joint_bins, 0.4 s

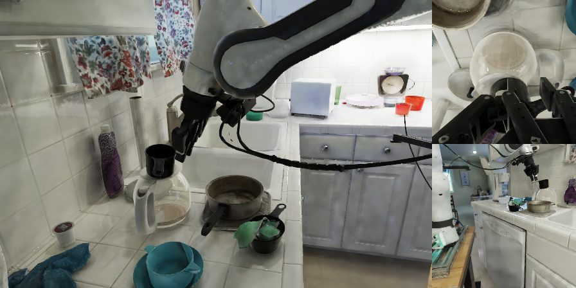R joints 30 -1 -15 -116 -5 138 1, 622 167 217, 38 6 -92, -32 95 -7, 28. Camera 161 569 464, 62 -70 -35, -76 -65 -5

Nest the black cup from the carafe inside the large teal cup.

123 138 124 143 133 142 115 86
